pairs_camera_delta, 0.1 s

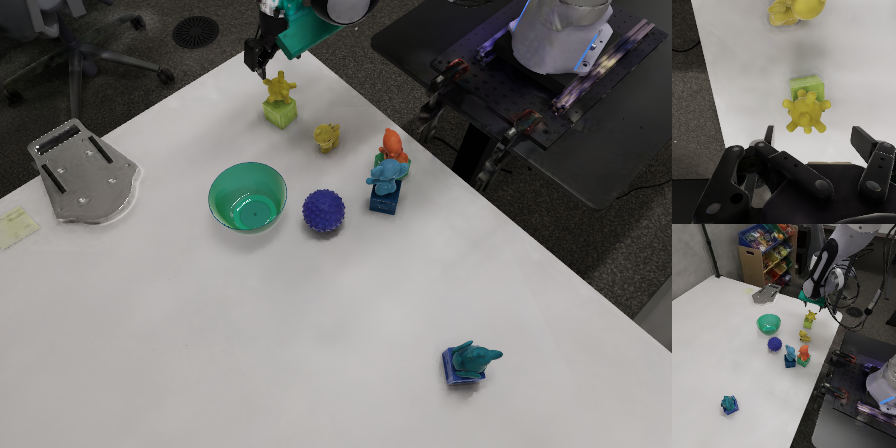R -115 -321 913, -12 36 93, -74 58 -32, 87. Camera 826, -1 -44 -90

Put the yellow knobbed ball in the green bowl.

position x=-6 y=+4 z=+8 rotation rx=+0.9 ry=+0.3 rz=+0.3 grip=+1
